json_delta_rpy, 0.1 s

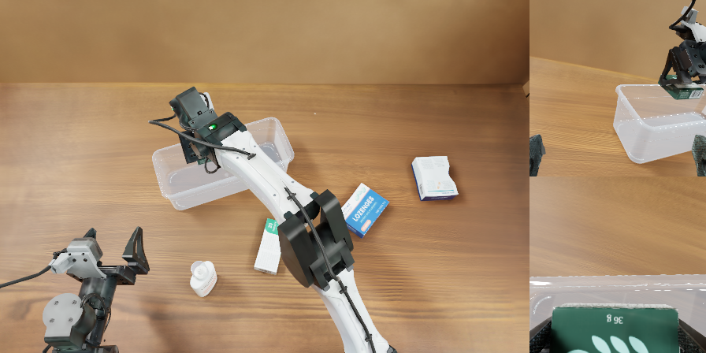R 479 88 127, 52 18 -84, 33 -94 0, 64. L 242 238 176, 99 -6 -9, -4 -97 22, 93. Camera -17 -37 903, 47 -1 -88, 0 -100 1

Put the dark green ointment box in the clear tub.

{"right": {"position": {"x": -2.0, "y": -0.9, "z": -15.8}, "rotation": {"roll": -0.3, "pitch": 0.3, "yaw": 0.2}, "grip": 0.63}}
